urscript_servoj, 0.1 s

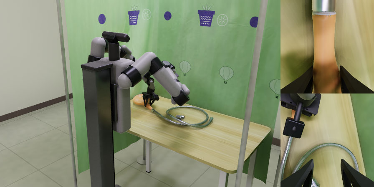R joints -25 34 -35 -137 -37 67 -75, 475 -31 216, 37 39 -85, 93 -22 30, 41. L joints -74 11 -108 -49 20 0 -60, 459 137 22, -20 9 -98, -88 42 21, 37. Camera -1067 -1057 823, 72 60 -34, 64 -77 0
servoj([-0.4435, 0.5986, -0.6192, -2.3861, -0.6375, 1.1746, -1.3048]) # right
rq_move(138) # right
servoj([-1.2980, 0.1883, -1.8886, -0.8597, 0.3491, -0.0007, -1.0428]) # left
rq_move(149) # left

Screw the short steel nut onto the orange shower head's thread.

servoj([-0.4442, 0.5996, -0.6192, -2.3861, -0.6334, 1.1748, -1.3022]) # right
rq_move(135) # right
servoj([-1.3004, 0.1852, -1.8928, -0.8651, 0.3477, 0.0126, -1.0356]) # left
rq_move(102) # left
